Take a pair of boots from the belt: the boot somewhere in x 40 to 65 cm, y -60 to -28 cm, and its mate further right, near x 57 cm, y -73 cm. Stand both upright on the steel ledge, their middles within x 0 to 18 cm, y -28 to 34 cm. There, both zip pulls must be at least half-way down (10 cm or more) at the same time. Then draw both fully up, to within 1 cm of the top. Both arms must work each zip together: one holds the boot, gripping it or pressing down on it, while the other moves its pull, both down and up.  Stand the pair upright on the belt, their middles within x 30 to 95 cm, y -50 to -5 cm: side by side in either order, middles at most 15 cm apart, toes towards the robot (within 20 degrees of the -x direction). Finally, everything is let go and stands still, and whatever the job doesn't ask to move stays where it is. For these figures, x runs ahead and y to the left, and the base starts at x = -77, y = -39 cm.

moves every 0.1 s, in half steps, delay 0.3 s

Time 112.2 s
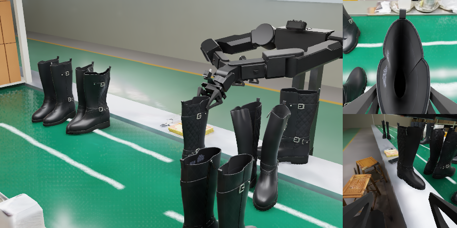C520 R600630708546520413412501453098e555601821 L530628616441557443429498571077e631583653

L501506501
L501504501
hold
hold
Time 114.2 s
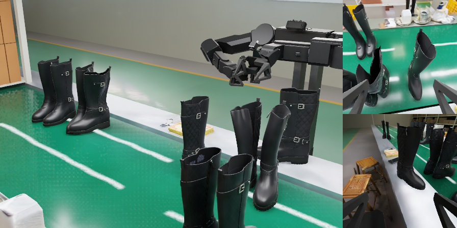C520 R600630708546520413412501453100e555601821 L579598620431545443436500577099e677567622

R553436436500490503500 L631496451491494508500
R576412420498484504500 L631502448493492507500
R581402399497480506500 L635516447495490507500
R574410391501478507500 L636520444495490507500
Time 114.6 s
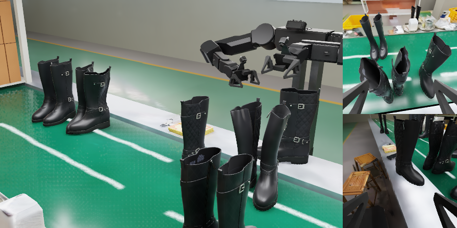C520 R602627701545530416411503454100e552608809 L608593609430536438433501575099e708568618

R549428373501478507500 L630516446497488506500
R517450359504484507500 L623508447494488505500
R484476346511486506500e496480333 L598506459494492505500
R481484346512482508500 L588508463497492503500
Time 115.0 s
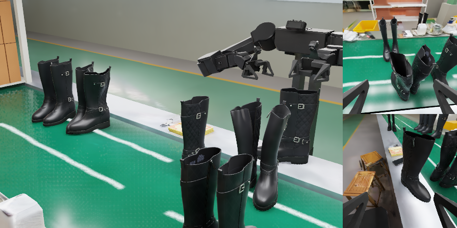C520 R615612684555534423419500442100e548616784 L630596599433531433429500571099e731571621

R474498350512468513500 L559506476499494501500
R474510361513452518500 L543502479499494501500
R465522372515452516500 L520502490
R467526384516448515500 L513502491
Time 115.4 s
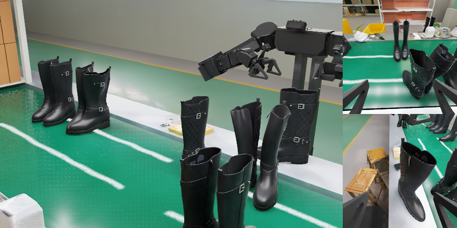C520 R616608658567542439433498426100e548612753 L646596592435527429426500568099e749573627

R472526398513452515500 L507500493
R475522407511456515500 L507500493
R478516422509470510500 L507500493
R480514437508480512500 L507502493
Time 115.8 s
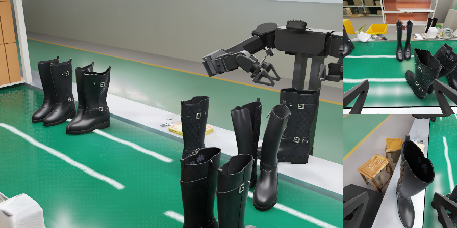C520 R613612642580552469465498406100e556597726 L648597592435526429426500568099e752573629

R484510455505496509500 L506502495
R488506475504506504500 L504500496
R494504497 L503498497
hold
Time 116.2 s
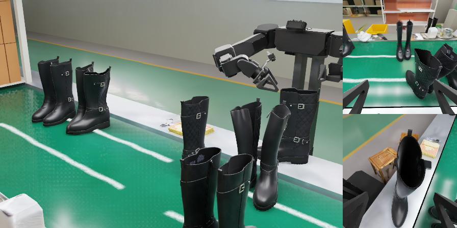C520 R611614633581556481477500403100e564589712 L649597592435527429426500568099e753573630

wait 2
R510512496
R523522493
R547528490
R561542490502498496500
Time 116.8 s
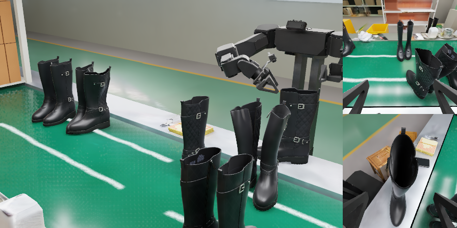C520 R610615632579558481477500403100e567589709 L649597591435527429426500567099e753573630

R575534491500494494500
R570524494499494496500
R550512495
R538508498
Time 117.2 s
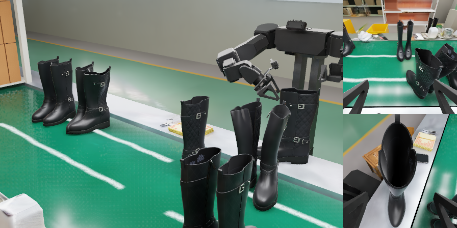C520 R615623630578559479473501404100e568595709 L649597591435527429426500567099e753573630

R528504499
R524498500
R520500501
R520500501
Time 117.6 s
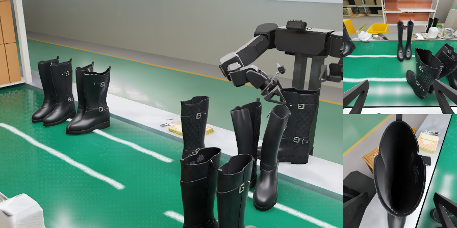C520 R620625629579558479474501404100e570599708 L649597591435527429426500567099e753573630

R520500501
R520500501
R517498501
R508498500
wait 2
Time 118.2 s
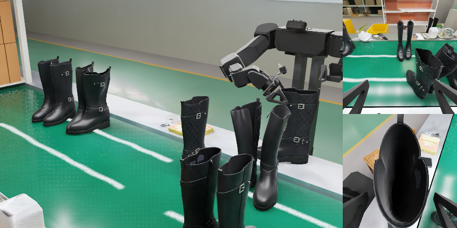C520 R622625629579557480475501403100e571600707 L649597591435527429426500567099e753573630

hold
R500500500500502500460
R500500500500502500460
R501498501500498500460
R497498500500500500460
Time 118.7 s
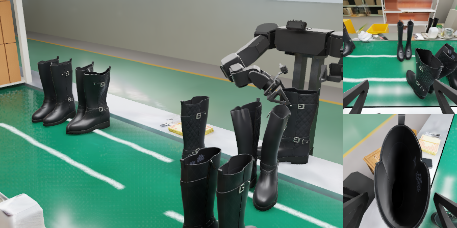C520 R622625629579557479474501403086e571600707 L649597591435527429426500567099e753573630

R496496498500502500460
R499496499499500501460
R496498498500502500460
R496498498
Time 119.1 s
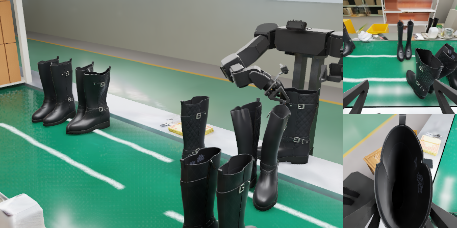C520 R623625629580557480476500403052e571601707 L649597591435527429426500567099e753573630

R497498500
hold
hold
R499476501
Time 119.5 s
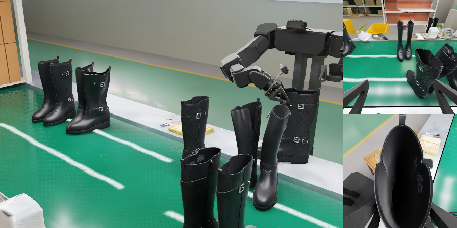C520 R623625629580557480475501403052e571600707 L649597591435527429426500567099e753573630

R499454501
R475444526499518501490
R447432543494538505490
R423442585490544504490
R423462597490554501490
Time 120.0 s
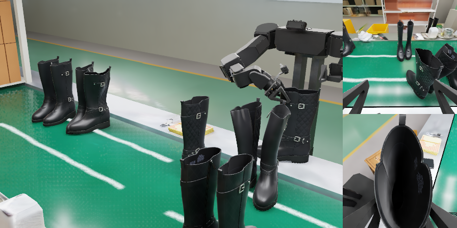C520 R622623628578558475466506406052e566601713 L649597591435527429426500567099e753573630

R434476608492556500490
R433470611492558500490
R429462610491560502490
R431458606488558505490
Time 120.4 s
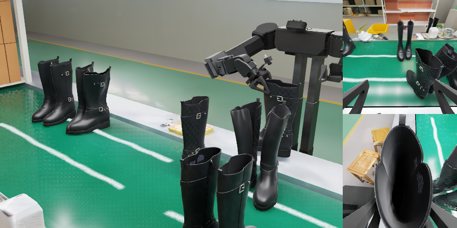C520 R602619640559560446430504428052e551605738 L649597591435527429426500567099e753573630

R439464596491556505490
R439468593493556504490
R424472571493556504490
R405470553493558504490
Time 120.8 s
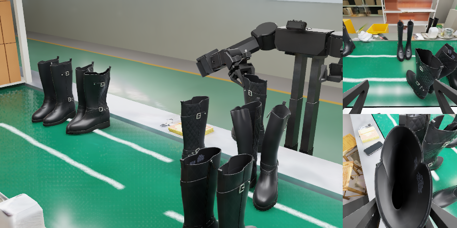C520 R582617659524560424404503472052e545610765 L649597591435527429426500567099e753573630

R383474525496562504490
R374478509496562504490
R366482492497562503490
R354486481499562501490
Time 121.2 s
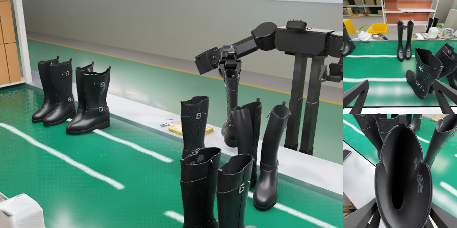C520 R562615670487560421401501517052e544610776 L649597591435527429426500567099e753573630

R365490444497546503490
R384498416497532503490
R397508402497522503490
R404508401499514501490
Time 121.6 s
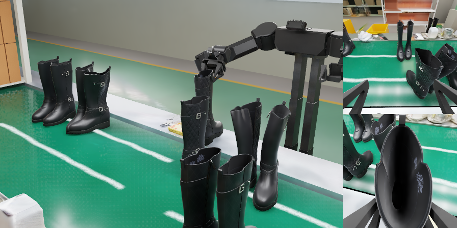C520 R535616668457559432416500554052e544609770 L649597591435527429426500567099e753573630

R414504414499512501490
R420498424497512500490
R436492439499510501490
R449488447499508501490
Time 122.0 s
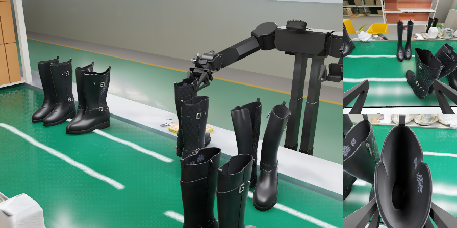C520 R516623648449559438422499563052e546609753 L649597591435527429426500567099e753573630

R464480460497504503490
R473474470
R487468482
R494464487494502503490
